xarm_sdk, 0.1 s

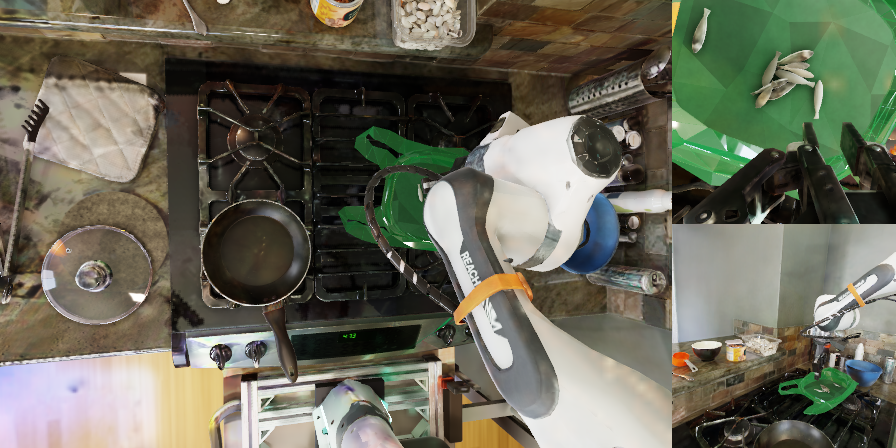R 520 -126 128, -1 0 -100, -20 98 0, 25. Camera 452 209 770, -1 -21 -98, 0 -98 21
arm.set_servo_cartesian([520.0, -126.3, 127.6, 179.9, -0.6, -168.6])
arm.set_gripper_position(237)

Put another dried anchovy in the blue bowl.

arm.set_servo_cartesian([510.2, -128.2, 101.6, 180.1, 0.0, -169.3])
arm.set_gripper_position(238)
